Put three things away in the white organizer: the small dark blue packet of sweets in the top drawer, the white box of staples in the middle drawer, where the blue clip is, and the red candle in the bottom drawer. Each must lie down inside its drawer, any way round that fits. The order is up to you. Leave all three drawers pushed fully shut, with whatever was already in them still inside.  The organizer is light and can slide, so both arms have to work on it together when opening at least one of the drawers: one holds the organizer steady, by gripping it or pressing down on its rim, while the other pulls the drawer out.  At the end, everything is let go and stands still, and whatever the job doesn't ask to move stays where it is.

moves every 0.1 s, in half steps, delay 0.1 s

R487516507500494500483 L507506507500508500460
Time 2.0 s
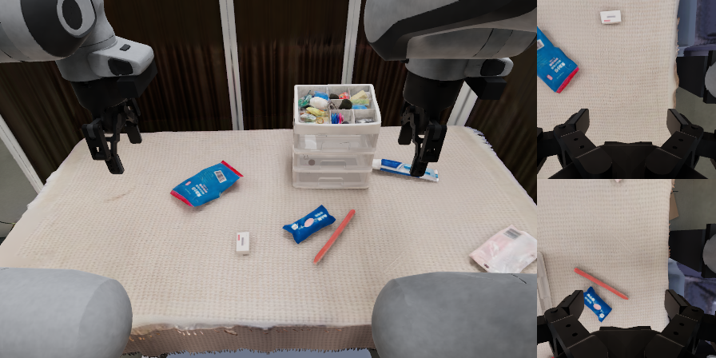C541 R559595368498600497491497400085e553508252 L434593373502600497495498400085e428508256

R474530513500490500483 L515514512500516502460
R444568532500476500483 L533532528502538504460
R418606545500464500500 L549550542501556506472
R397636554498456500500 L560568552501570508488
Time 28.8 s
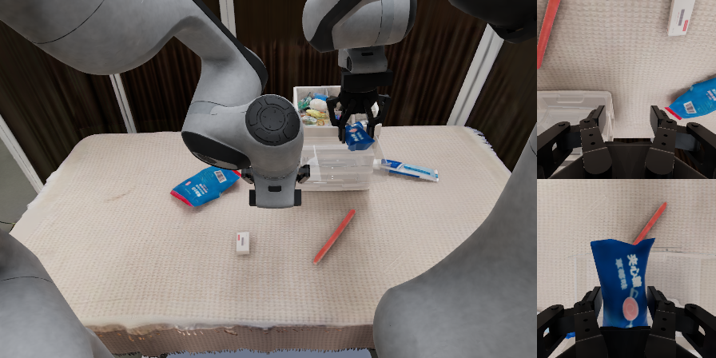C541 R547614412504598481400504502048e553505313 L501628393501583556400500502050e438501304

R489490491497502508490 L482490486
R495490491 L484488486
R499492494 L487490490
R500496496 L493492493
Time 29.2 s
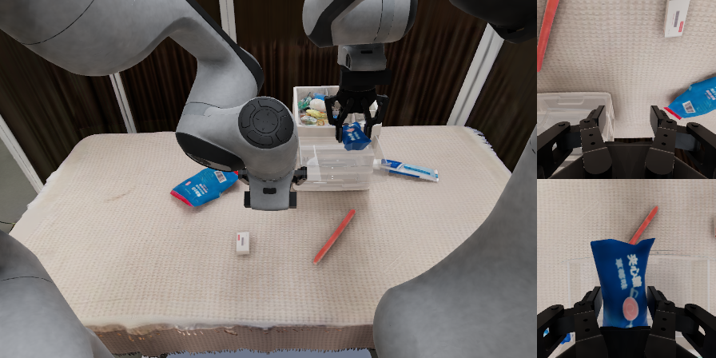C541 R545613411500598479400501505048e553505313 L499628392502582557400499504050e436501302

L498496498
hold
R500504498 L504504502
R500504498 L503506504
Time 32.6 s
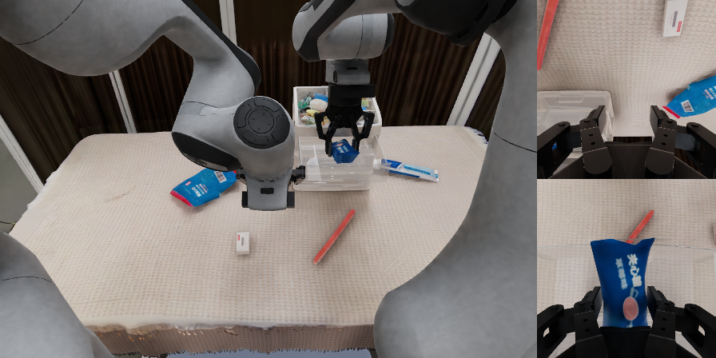C541 R541625414499594467400499502048e552511327 L499627391503582557400500504050e435501301

R499520526521504496490
R500520518529504497490
R501516510533504496490
R502506498525504495490
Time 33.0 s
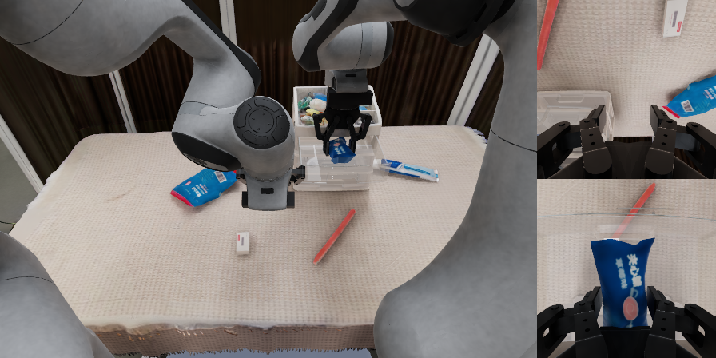C541 R540629420498598479400498502048e552511327 L499627391503582557400500504050e435501301

R501502490525504495490
R503504490527504495490
R503504490521502494490
R503504488517502494490
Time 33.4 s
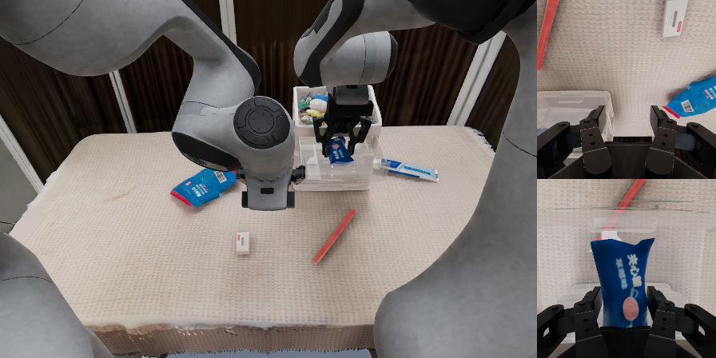C541 R540631420497600491400498503048e552509323 L499627391503582557400500504050e435501301

R505502491513502493490
R505498495509502493490
R505498495505502493490
R505498495503502492490
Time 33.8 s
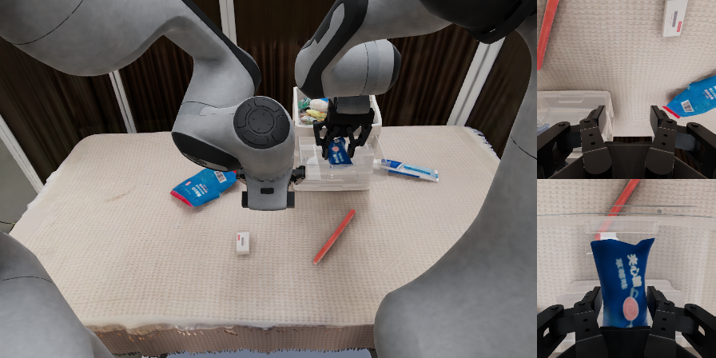C541 R540632420497600499400497503048e552507320 L499627391503582557400500504050e435501301

R506498497501502492490
R506498497501502494490
R504498497
R502498496
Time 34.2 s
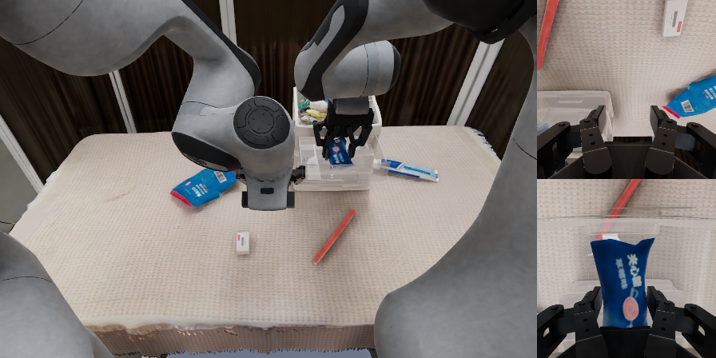C541 R540632419499600500400499504048e552507319 L499627391503582557400500504050e435501301

hold
hold
hold
hold
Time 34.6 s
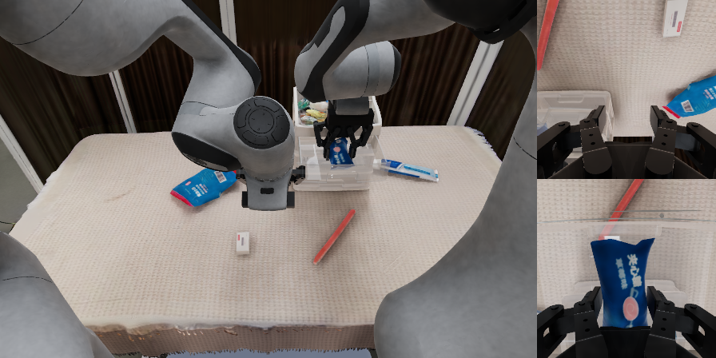C541 R540632419500600500400500504047e552507319 L499627391503582557400500504050e435501301

hold
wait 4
R502500502500500500516 L500500500500500500491
R502500502500500500516 L500500500500500500491
R502500502500500500516 L500500500500500500491
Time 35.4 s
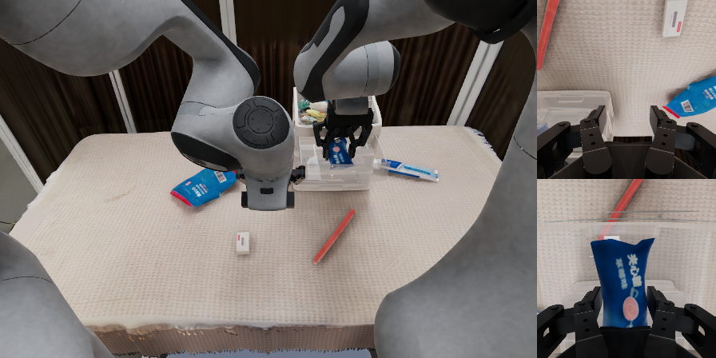C541 R540632419500600500400500504047e552507318 L498626391503582557400500504049e435501301

R502500502500500500513
hold
hold
hold
